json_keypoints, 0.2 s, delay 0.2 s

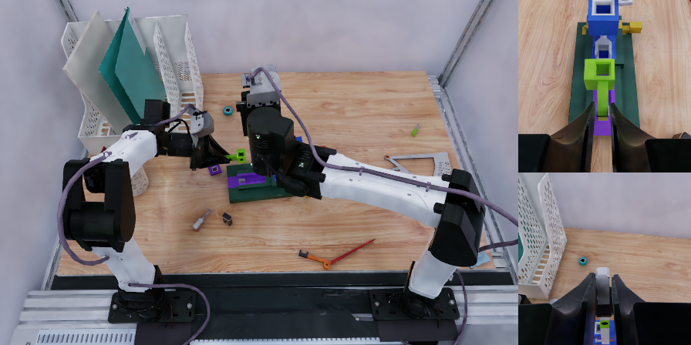R 339 54 343, 99 11 -3, 11 -99 5, 12. L 335 137 147, 10 -96 -27, -99 -11 2, 10. Camera -200 51 920, 53 0 -85, -1 -100 -1
{"right": {"points": [219.4, 41.3, 347.1, 336.8, 70.1, 342.5, 340.3, 38.3, 344.0]}, "left": {"points": [323.1, 251.4, 179.3, 320.2, 134.9, 146.9, 349.8, 138.2, 146.4]}}

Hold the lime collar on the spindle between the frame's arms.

{"right": {"points": [220.5, 42.1, 355.8, 338.9, 64.1, 355.4, 340.9, 44.2, 355.5]}, "left": {"points": [323.0, 251.3, 179.5, 325.0, 135.5, 146.8, 344.9, 137.6, 146.4]}}
